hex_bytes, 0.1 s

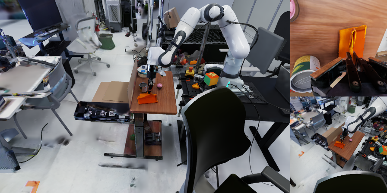R 36 768 1001, -11 93 -34, 8 -33 -94, 9. Camera 827, 0 63 78, 100 0 0

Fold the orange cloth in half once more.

7FB7E58127ED80C813FF2
